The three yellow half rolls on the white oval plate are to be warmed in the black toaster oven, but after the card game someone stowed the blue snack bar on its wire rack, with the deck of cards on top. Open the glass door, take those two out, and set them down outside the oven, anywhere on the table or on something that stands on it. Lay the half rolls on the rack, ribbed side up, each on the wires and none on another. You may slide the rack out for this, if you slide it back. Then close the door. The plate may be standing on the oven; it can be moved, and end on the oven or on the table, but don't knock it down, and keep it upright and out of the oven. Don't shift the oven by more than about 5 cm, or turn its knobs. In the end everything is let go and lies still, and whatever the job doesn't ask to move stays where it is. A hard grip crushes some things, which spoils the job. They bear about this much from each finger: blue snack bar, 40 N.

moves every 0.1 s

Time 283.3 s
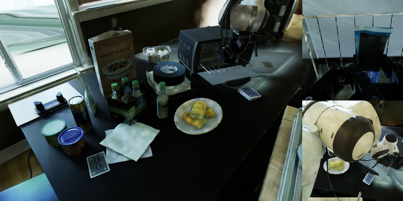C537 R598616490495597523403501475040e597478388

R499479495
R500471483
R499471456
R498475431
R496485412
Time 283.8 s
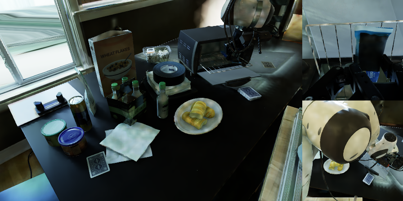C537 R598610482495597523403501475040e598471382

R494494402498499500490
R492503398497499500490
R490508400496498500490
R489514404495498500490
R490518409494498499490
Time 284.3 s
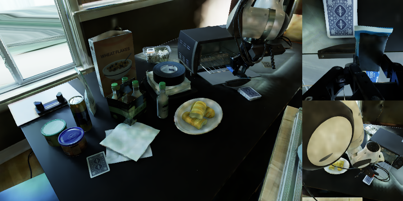C537 R595615448495598517403500474040e598462371

R490525417495499499490
R490531425495499499490
R492536441496499499490
R496540456497499499490
R500540476
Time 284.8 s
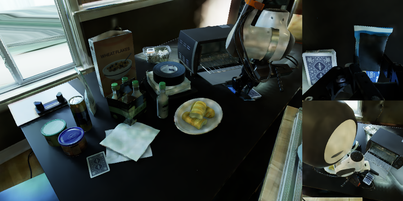C537 R591626422497599511404500473040e599463373

R502539489
R502533498
R500527504
R497518507
R496511508
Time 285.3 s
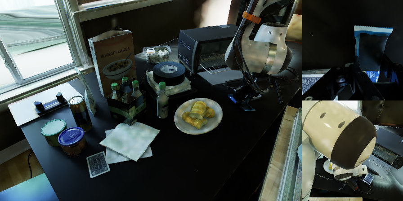C537 R593635419498599510404501473040e602470382

R496507508
R497505507
R497505506
R498504505
R499504503
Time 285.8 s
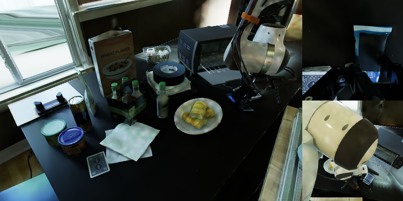C537 R592636420497599511404500473040e602471383

R499504501
R500504499
R500503499
R500503498
R500503498
R500503498
R500503498
R500503498
R500503498
R500503498
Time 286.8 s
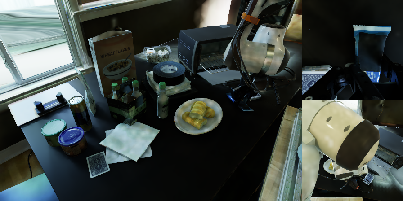C537 R592636421497599511404500473039e603472384

R500502498499500500515
R500502498499500500515
R500491498499500500515
R500480499499500500509
R494460498500504500524
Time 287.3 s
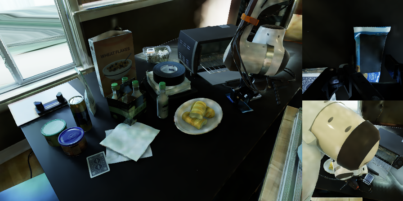C537 R592636420497599510404500473056e601471383

R488443495500508500523
R469431487501518500520
R450424477502526501510
R434429465502534502500e467451387
R425435456502540503500e481458389
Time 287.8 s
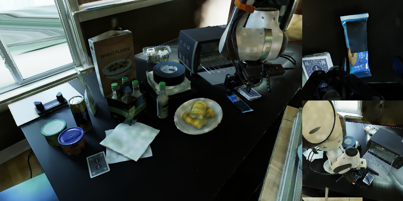C537 R586622422503599512401504487078e587461365

R418442449501546504500e489465394
R410447444501553505500e492471394
R399452438501558506500e488479394
R386456432501563506500e484486391
R378466429501563507500e479494398
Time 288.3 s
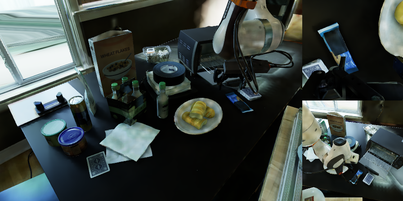C537 R572613416507599514401505515078e578457345

R374475427502563506500e474501404
R387490435502556505500e467509423
R406505446502548503500e460517441
R435513460501536501500e462520460
R468518476500522500500
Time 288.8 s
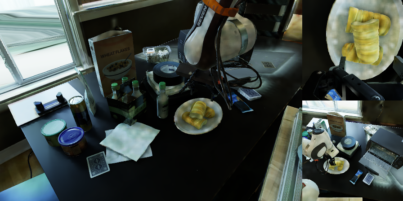C537 R541612400508599513418499557078e569459327

R494515490499513499500
R504508495497509500500
R501502495496507502500
R497500491496506503500
R495500487495505504500
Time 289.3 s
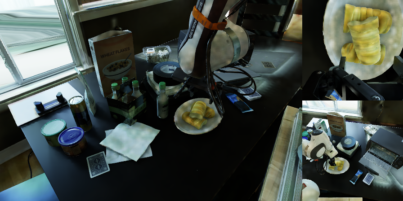C537 R542615402511598515422500562078e563463325

R494500485495505503500
R495500486495504503500
R495499489497502503500
R496498492498501503500
R498498494
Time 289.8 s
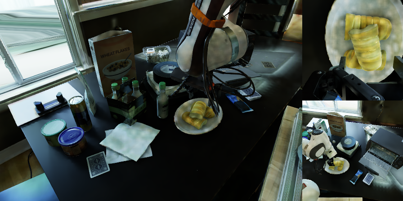C537 R540615399510599511424500565078e564463325

R501498496
R503499498
R504500499
R504500501
R503500503
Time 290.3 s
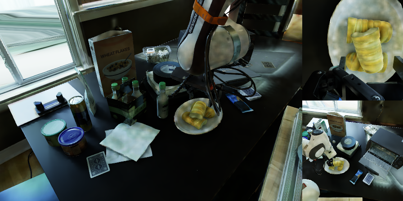C537 R541615397509599510424500565078e565462326

R502500504
R501499504
R500499504
R500499503
R500500503
R500500502
